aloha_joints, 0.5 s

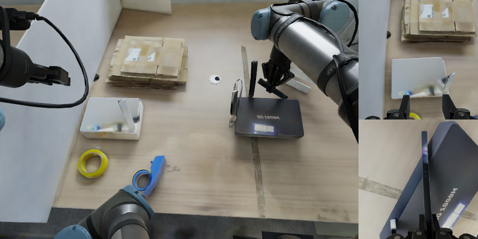R joints -77 -119 -79 -98 100 72, 561 -264 145, -45 5 -89, -78 -50 37, 8. L joints -46 -55 -111 -86 72 41, 372 361 403, 45 -3 -89, -2 -100 2, 43. Camera 78 20 791, 46 7 -89, 7 -100 -4
[-0.805, -0.952, -1.939, -1.504, 1.260, 0.721, 0.49, -1.344, -2.069, -1.370, -1.716, 1.750, 1.252, 0.10]

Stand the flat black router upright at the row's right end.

[-0.805, -0.951, -1.939, -1.504, 1.260, 0.721, 0.49, -1.337, -2.119, -1.364, -1.720, 1.739, 1.249, 0.00]
